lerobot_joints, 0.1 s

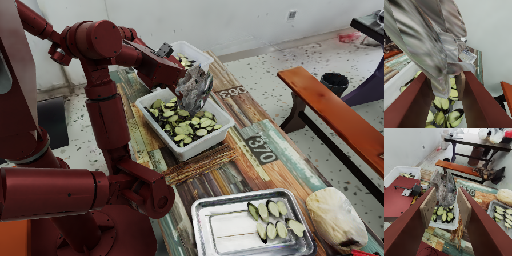R joints 148 -97 -122 -118 8 112 24, 410 -72 345, 76 28 -58, 35 -94 0, 27. L joints 49 83 -33 -89 -53 35 9, 445 -11 212, 33 -88 -34, -90 -40 18, 17. Camera 207 -660 751, 27 65 -71, 92 -39 -1
{"right_j1.pos": 148.3, "right_j2.pos": -97.2, "right_j3.pos": -122.2, "right_j4.pos": -117.6, "right_j5.pos": 8.2, "right_j6.pos": 112.1, "right_j7.pos": 23.8, "right_grip.pos": 37, "left_j1.pos": 49.0, "left_j2.pos": 83.3, "left_j3.pos": -33.5, "left_j4.pos": -88.6, "left_j5.pos": -53.1, "left_j6.pos": 34.8, "left_j7.pos": 9.4, "left_grip.pos": 23}

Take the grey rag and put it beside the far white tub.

{"right_j1.pos": 148.3, "right_j2.pos": -97.2, "right_j3.pos": -122.2, "right_j4.pos": -117.6, "right_j5.pos": 8.2, "right_j6.pos": 112.1, "right_j7.pos": 23.8, "right_grip.pos": 38, "left_j1.pos": 49.2, "left_j2.pos": 82.4, "left_j3.pos": -37.9, "left_j4.pos": -89.6, "left_j5.pos": -54.2, "left_j6.pos": 39.8, "left_j7.pos": 12.3, "left_grip.pos": 0}
